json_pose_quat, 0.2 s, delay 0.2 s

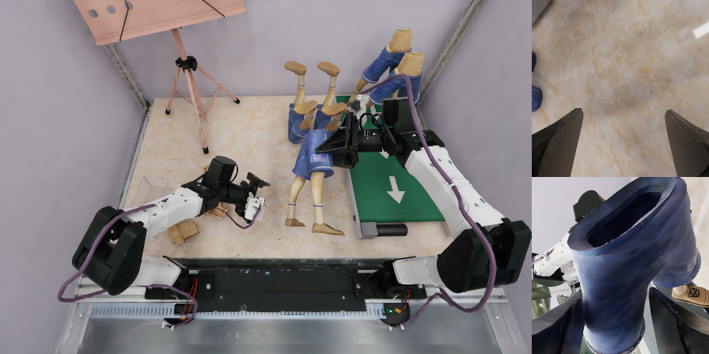R 279 -104 283, 22 93 -31, 5 -33 -94, 59. L 252 55 91, 6 -85 -53, -76 31 -58, 76. Camera -117 19 860, 50 3 -87, 0 -100 -4
{"right": {"position": [0.279, -0.104, 0.283], "rotation": [0.579, -0.807, 0.046, -0.106], "gripper": 0.059}, "left": {"position": [0.252, 0.055, 0.091], "rotation": [0.181, 0.377, -0.788, 0.452], "gripper": 0.076}}

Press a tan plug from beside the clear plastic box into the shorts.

{"right": {"position": [0.297, -0.087, 0.301], "rotation": [0.588, -0.749, -0.146, -0.268], "gripper": 0.018}, "left": {"position": [0.224, 0.162, 0.073], "rotation": [0.101, 0.537, -0.814, 0.198]}}
